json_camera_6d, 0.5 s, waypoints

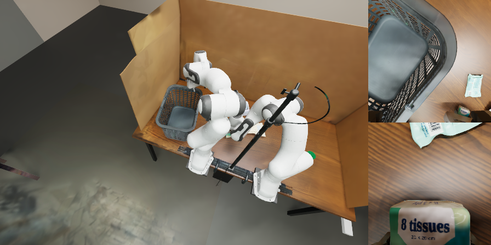R 388 97 1457, 0 54 84, 100 -7 4, 40. L 122 -261 1265, 7 68 73, 92 -33 21, 77. Camera 1300, 0 -54 -84
{"right": {"position": [0.388, 0.097, 1.457], "rotation": [-0.081, -0.841, 0.536, 0.997, -0.070, 0.042], "gripper": 0.040}, "left": {"position": [0.122, -0.261, 1.265], "rotation": [-0.381, -0.660, 0.647, 0.922, -0.326, 0.211], "gripper": 0.077}}

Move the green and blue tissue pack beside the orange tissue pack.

{"right": {"position": [0.443, 0.071, 1.405], "rotation": [-0.159, -0.829, 0.536, 0.987, -0.137, 0.082], "gripper": 0.037}, "left": {"position": [0.122, -0.261, 1.265], "rotation": [-0.381, -0.660, 0.647, 0.922, -0.326, 0.211], "gripper": 0.078}}
